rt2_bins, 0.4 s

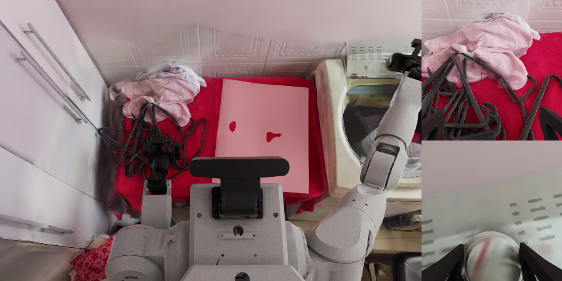R 791 -729 175, 83 -17 -53, -22 -97 -4, 54. L 440 246 133, 92 0 -39, 0 -100 0, 89. Camera -14 39 1339, 35 2 -94, 0 -100 -2

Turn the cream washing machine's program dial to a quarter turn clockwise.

0 129 128 129 109 129 180 108 128 128 128 128 128 128 2
